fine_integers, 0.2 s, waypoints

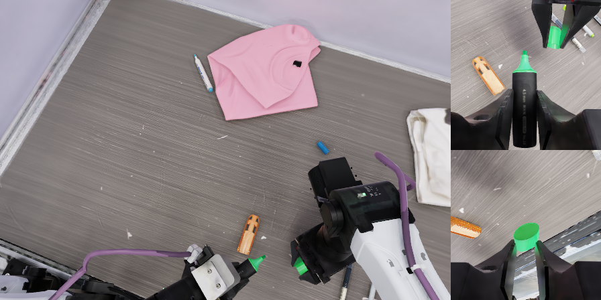R 210 -138 88, -17 -7 -98, -67 -73 17, 23. L 159 -32 126, 71 -62 -35, -60 -78 17, 26. Camera 148 -16 740, 32 12 -94, 34 -94 -1
20985,-13798,8767,28015,-10992,-2072,2252,15883,-3218,12621,21552,-5894,13997,2553

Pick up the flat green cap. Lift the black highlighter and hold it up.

22939,-11976,6192,29715,-11145,-2702,0,13998,-3993,11725,22133,-6262,11078,0
